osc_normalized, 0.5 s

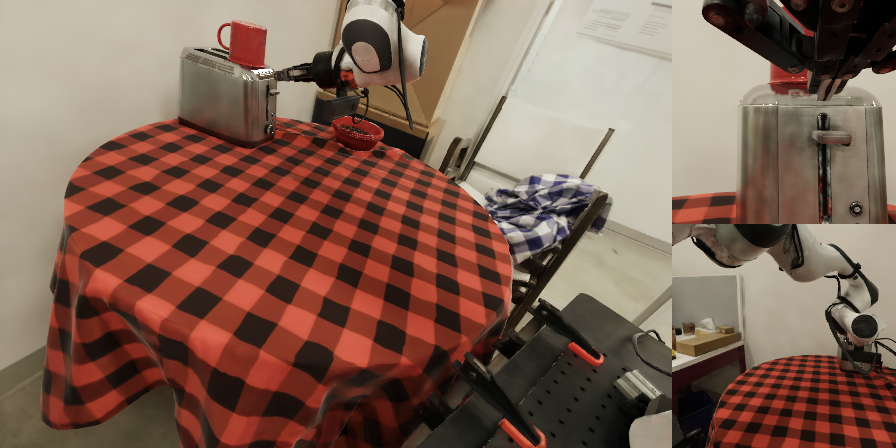R 890 -19 183, 85 37 -36, 40 -92 0, 0. Camera 168 407 345, 59 -60 -54, -59 -77 22

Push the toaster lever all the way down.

[0.005, -0.001, -0.061, -0.012, 0.016, -0.011, 1.00]
